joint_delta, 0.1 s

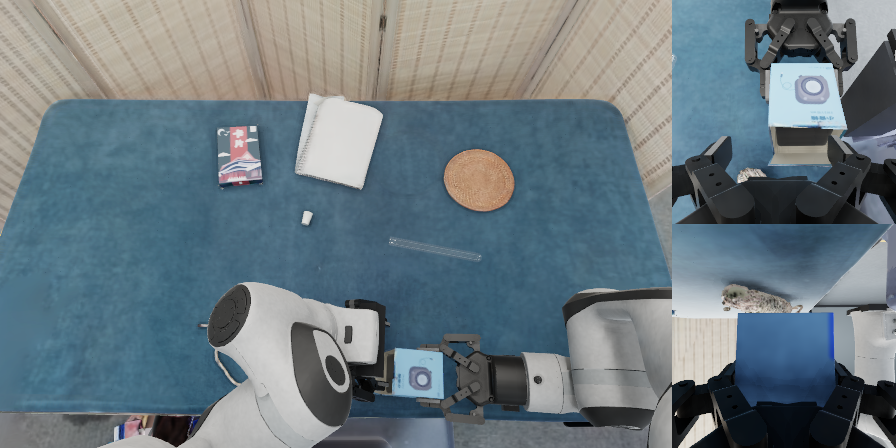R joints -3 21 -21 -156 69 93 -44, 276 -143 100, 3 98 -20, -100 3 0, 69. L joints -45 -5 3 -156 -80 154 77, 303 -71 136, -2 -57 -82, -100 3 0, 85. Camera 230 -7 857, 38 3 -92, 5 -100 -1

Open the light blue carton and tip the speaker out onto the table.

R476514500514482440496500 L523443513467573478456500
